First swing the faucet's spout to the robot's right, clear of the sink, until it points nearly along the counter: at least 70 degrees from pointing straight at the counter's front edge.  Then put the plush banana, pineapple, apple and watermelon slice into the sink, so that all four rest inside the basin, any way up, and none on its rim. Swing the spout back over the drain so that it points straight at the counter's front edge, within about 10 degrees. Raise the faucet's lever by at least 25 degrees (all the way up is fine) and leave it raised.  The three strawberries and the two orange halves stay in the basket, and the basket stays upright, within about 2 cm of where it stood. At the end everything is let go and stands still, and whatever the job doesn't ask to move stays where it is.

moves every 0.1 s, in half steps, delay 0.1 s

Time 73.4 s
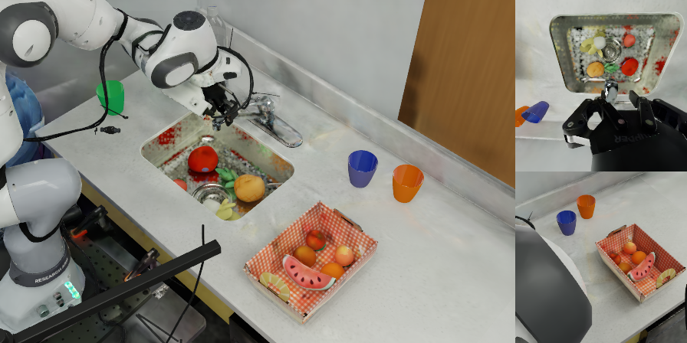C549 R475792549515598513425502566058e389667476

R479504490
R484504493
R491502496
R496500499
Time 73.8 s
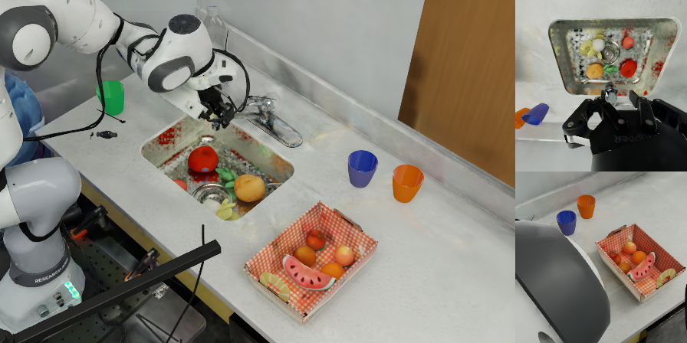C549 R473793548515598514425501567058e390666473

hold
hold
R504500501
R504500501
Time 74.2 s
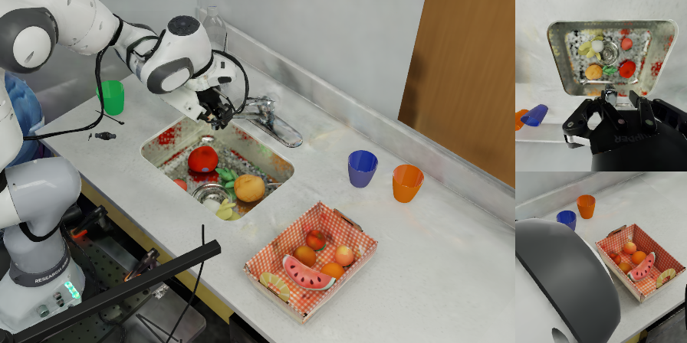C549 R472793547514598515425500567058e390666472

R504500501
R504500501
R504500501
R504500501
R504500501
R514500509501500496500
R526500517505500493500
R546500531510500488500
R562504542513498485500
R578508546515496482500
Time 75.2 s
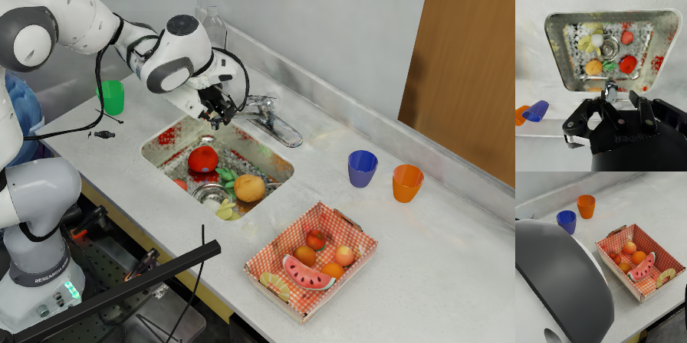C549 R475791551518597519426500567058e390666474

R586512549514496481500
R586514549514496481500
R582516548515496482500
R566516539511496485500
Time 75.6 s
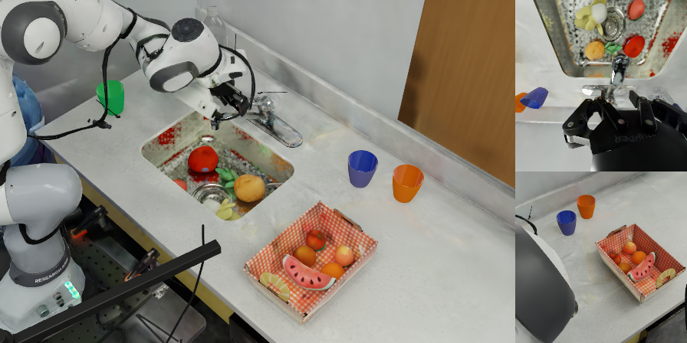C549 R486791558527592528426501567058e392670481

R552516530508496490500
R532514517505496495500
R521512510
R513512503
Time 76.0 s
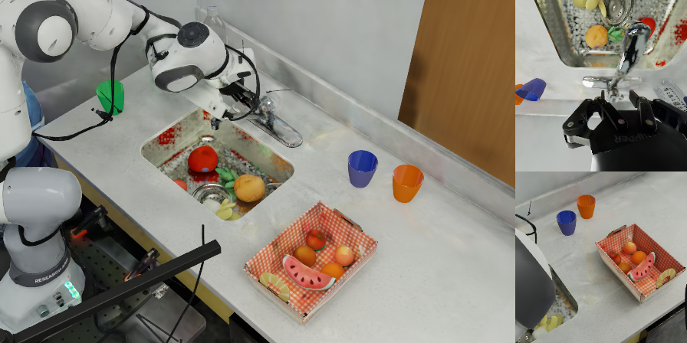C549 R492791562531589532425502567058e395673486

R509512502
R506512501
R506512501
R506512499
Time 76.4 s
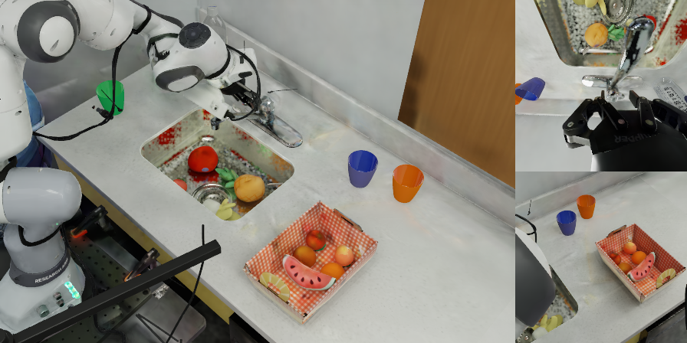C549 R493791562531589533425502566058e395673486

R506508499
R504504499
hold
hold
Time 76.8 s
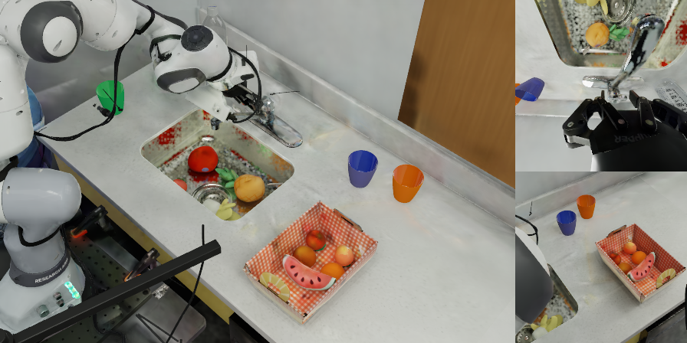C549 R494793562531589533425502566058e396674487

hold
hold
R498498500500500500460
R498498500500500500460
